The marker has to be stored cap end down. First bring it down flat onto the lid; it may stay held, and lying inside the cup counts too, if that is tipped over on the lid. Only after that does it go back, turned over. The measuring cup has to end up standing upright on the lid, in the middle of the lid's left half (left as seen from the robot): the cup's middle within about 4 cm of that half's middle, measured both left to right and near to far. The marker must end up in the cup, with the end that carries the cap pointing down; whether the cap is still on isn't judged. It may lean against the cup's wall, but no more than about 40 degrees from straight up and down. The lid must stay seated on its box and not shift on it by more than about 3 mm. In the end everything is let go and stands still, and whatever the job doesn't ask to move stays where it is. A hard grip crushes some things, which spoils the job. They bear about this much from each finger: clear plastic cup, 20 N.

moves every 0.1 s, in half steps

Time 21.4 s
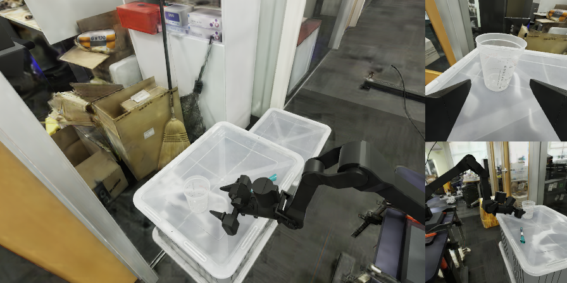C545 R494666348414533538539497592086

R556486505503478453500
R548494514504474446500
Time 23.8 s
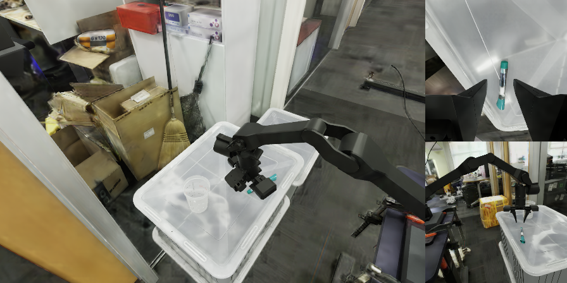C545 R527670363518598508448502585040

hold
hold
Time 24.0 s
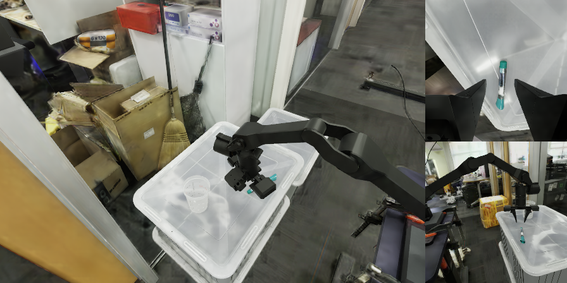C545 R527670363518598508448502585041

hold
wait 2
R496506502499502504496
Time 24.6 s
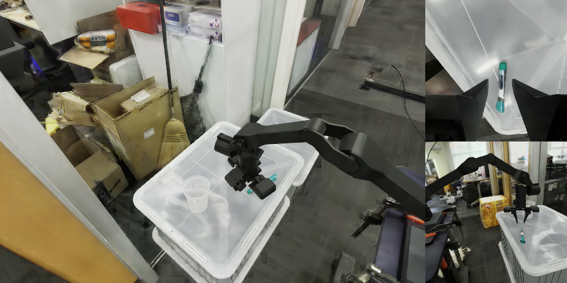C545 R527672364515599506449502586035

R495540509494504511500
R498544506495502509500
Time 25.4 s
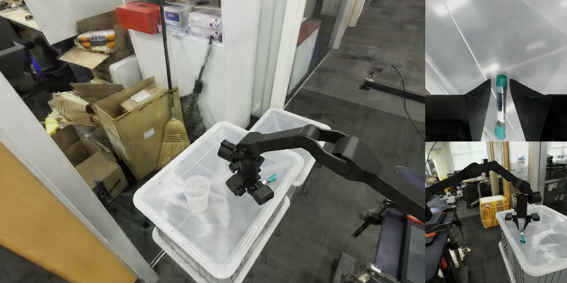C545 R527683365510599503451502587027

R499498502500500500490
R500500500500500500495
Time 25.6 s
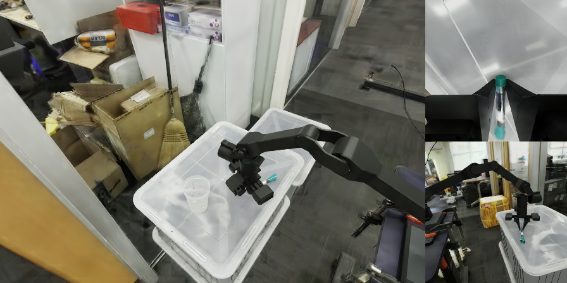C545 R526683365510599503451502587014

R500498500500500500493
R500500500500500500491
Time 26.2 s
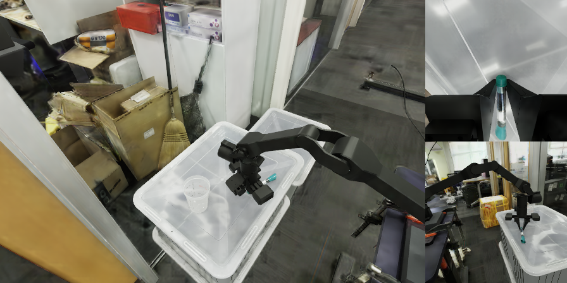C545 R527682365511599503451502587013

R500472500501502506505
R496446499498508514500
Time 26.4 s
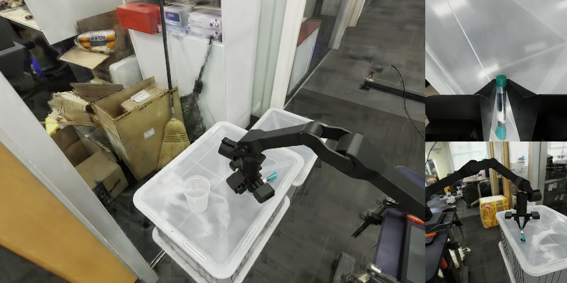C545 R527679365508600503452501588013

R490428499499514523500
R477404496499522536500
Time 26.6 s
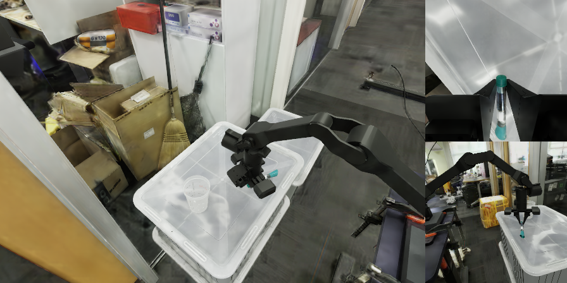C545 R525671365499600503457497590013

R465390495498526543500
R448378491496530554500
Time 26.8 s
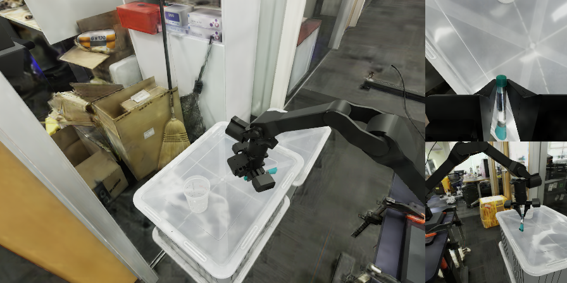C545 R522662365488599503465493593013

R436370489497534560500
R422372487496538567500
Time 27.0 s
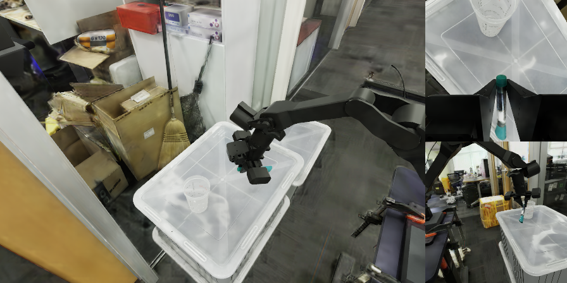C545 R513646364463593506483486597013

R415378487496540570500
R406396484495542569500
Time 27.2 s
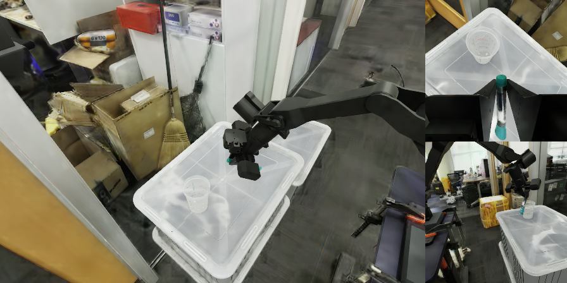C545 R504635363443581513501485599013

R403408485496540567500
R402432483497536563500
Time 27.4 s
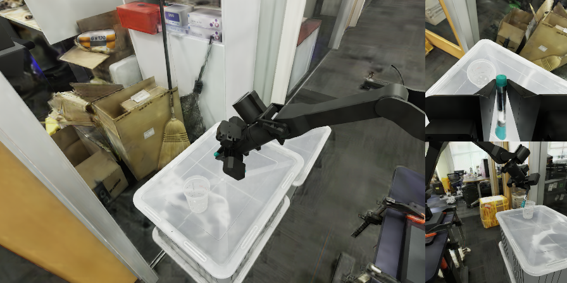C545 R494626361429567521518488598013

R405452486498534558500
R415476487497530547500
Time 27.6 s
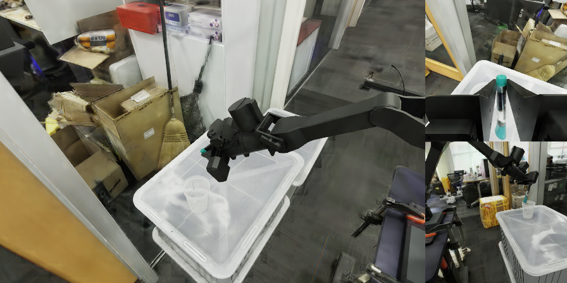C545 R484622360420552530531493595013

R422492487498524540500
R437500492498516530500
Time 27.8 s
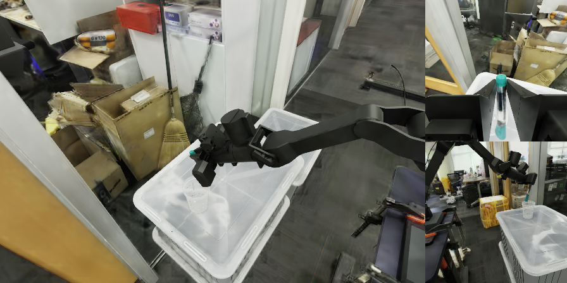C545 R478622359418544535538497593013

R445498494499514523500
R461498496499508510500
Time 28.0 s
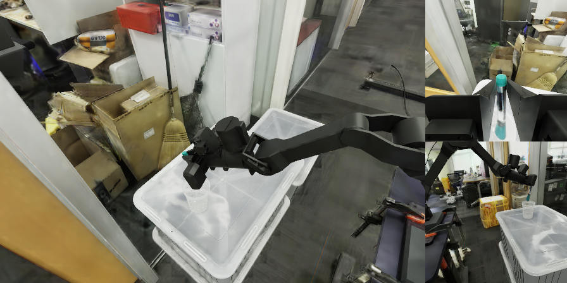C545 R472622358416537540543500590013

R471500497
R484500497
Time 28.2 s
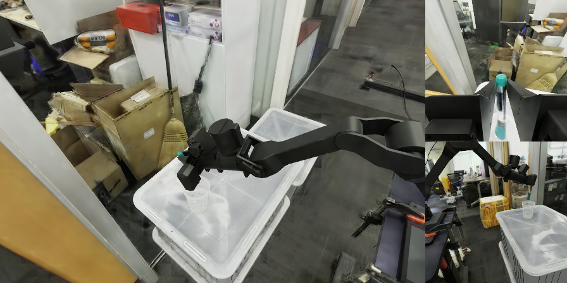C545 R470622358416537541544500590013

R496500499
hold
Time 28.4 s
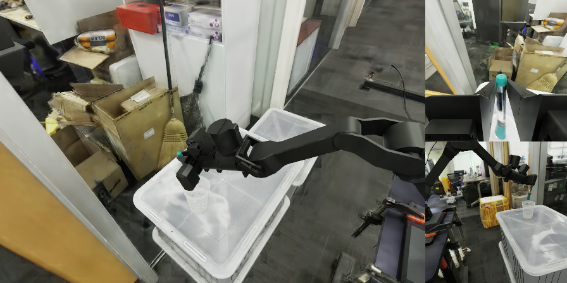C545 R469622358416537540543500590013

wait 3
R500514500
R502528501
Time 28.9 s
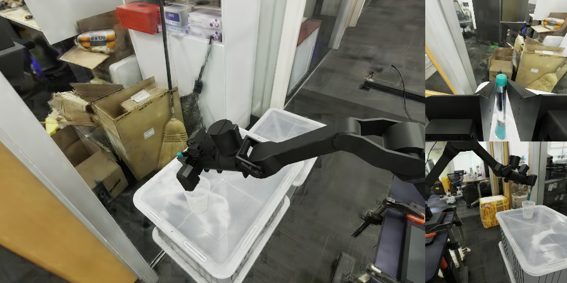C545 R469624358416536540543500590013

R503550500
R504568498
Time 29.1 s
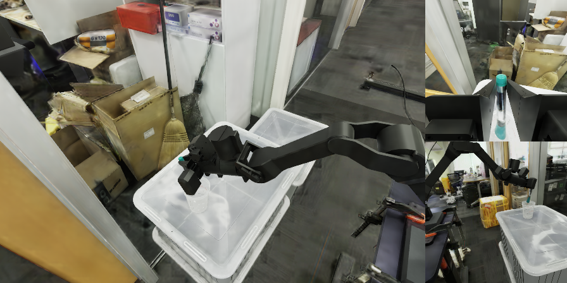C545 R469629357416537540543500590013

R504586495
R503592497
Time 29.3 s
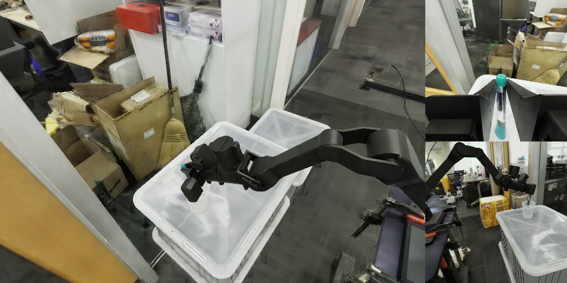C545 R470635357416537540543500590013

R504586498
R504576498
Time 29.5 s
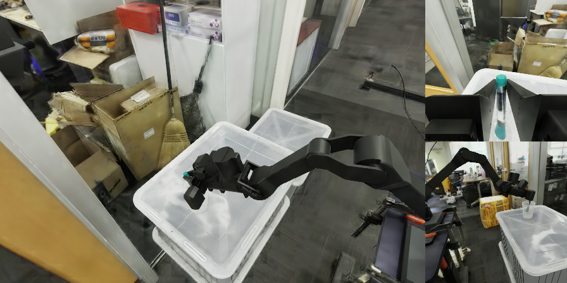C545 R471647357416537540543500590013

R503556500
R500540500
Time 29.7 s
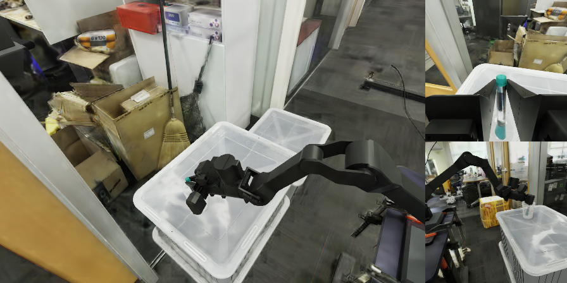C545 R471652357416537540543500590013

R499518502
hold
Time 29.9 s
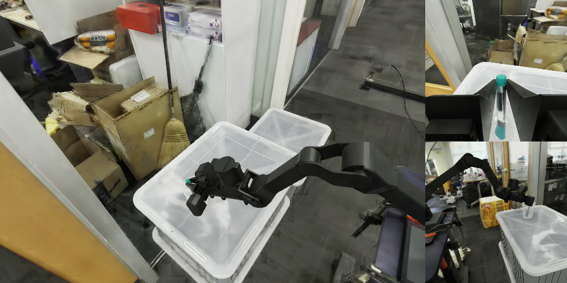C545 R471654357416537540543500590013

hold
hold
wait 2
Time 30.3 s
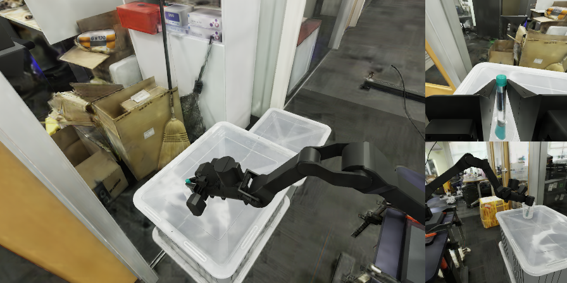C545 R471654357416537540543500590013

R502498501500500500521
R500498500500500500521
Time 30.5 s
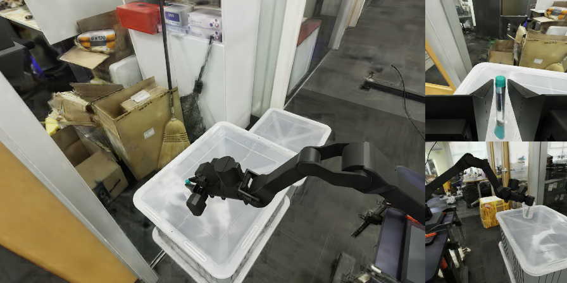C545 R471653357416537540543500590028

R509488495500500500535
R518478491500500500519
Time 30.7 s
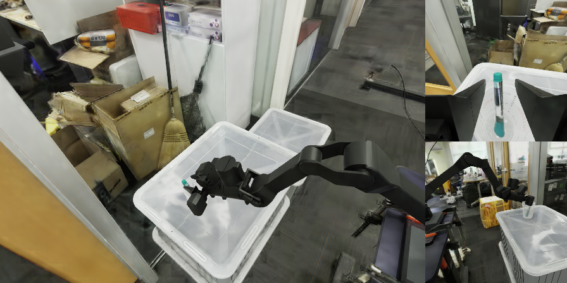C545 R472652356416537540543500590050

R531462487500500500512
R541452479
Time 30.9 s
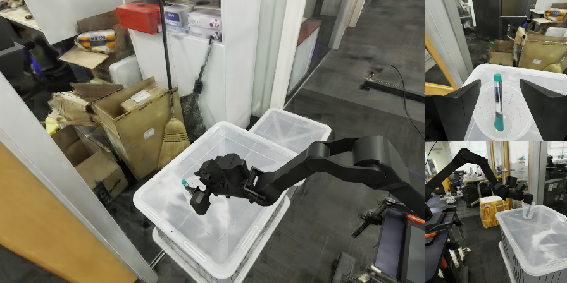C545 R475648355416537540543500590056

R548446477
R548444477
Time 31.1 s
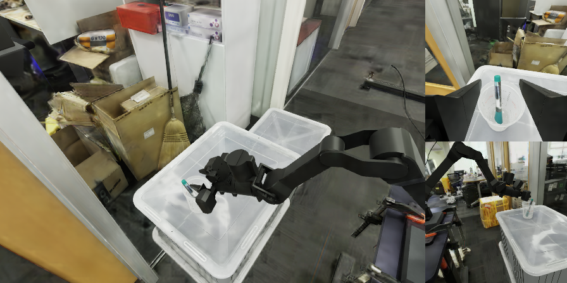C545 R480642353416536540543500590055

R537458484
R526470488
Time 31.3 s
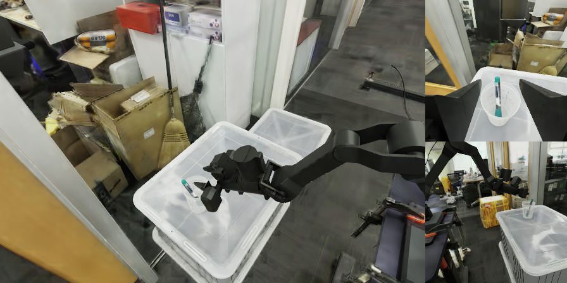C545 R483637351416536540543500590055

R512486495
R505498497
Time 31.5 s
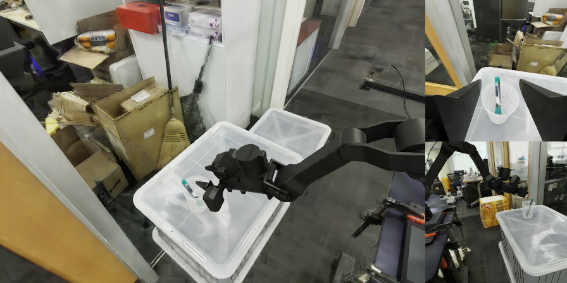C545 R484636351416536540543500590055

R502502501
hold
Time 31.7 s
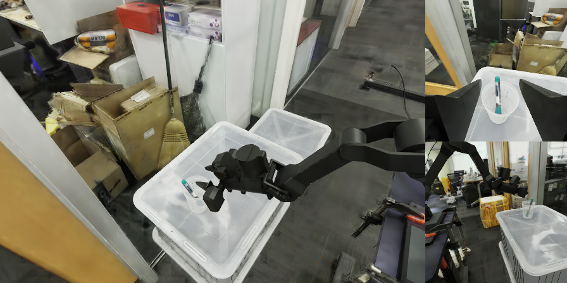C545 R484636351416536540543500590055

hold
hold
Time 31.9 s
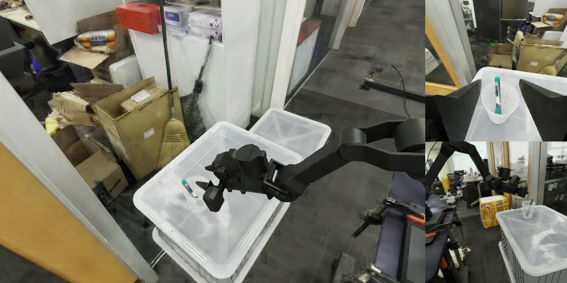C545 R484636351416536540543500590055

hold
hold
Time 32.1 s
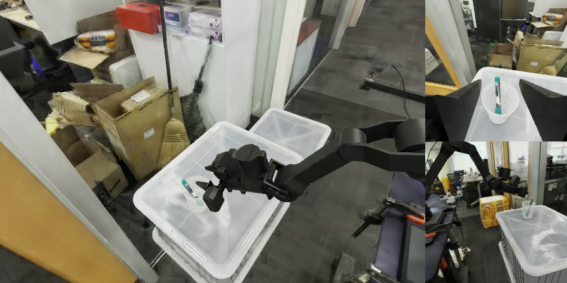C545 R484636351416536540543500590055

hold
hold
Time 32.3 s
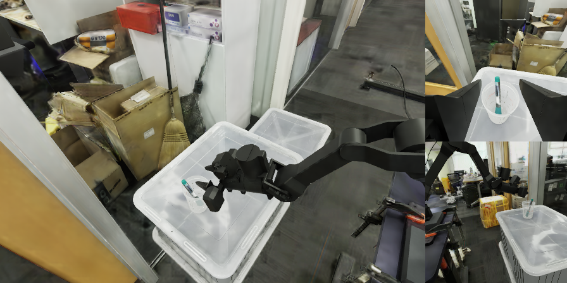C545 R484636351416536540543500590055

hold
hold
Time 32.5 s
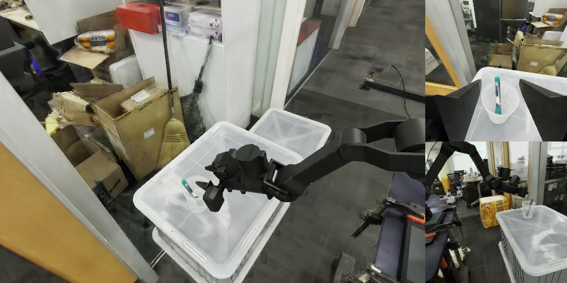C545 R484636351416536540543500590055

hold
hold
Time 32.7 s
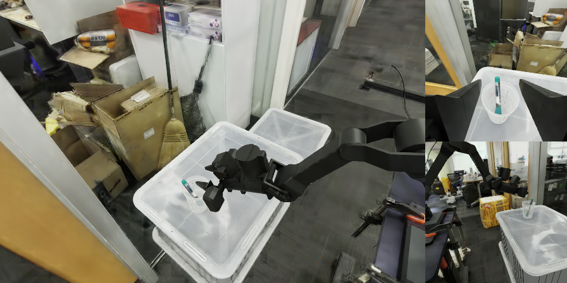C545 R484636351416536540543500590055

done
